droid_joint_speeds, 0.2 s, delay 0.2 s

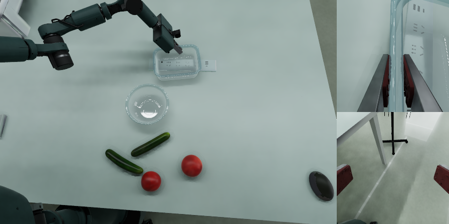R joints 74 -84 69 133 -20 -63 -157, 319 -413 106, 78 1 -62, -1 -100 -2, 86. L joints -132 -71 107 -60 -51 64 17, 655 441 42, 45 -42 -79, -34 -90 28, 9. Camera 427 -43 762, 9 32 -94, 91 -42 -6

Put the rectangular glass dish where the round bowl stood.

[0.00, 0.00, 0.00, 0.00, 0.00, 0.00, 0.00, 0.00, 0.00, 0.03, -0.01, -0.13, 0.02, 0.11, -0.08, 1.00]
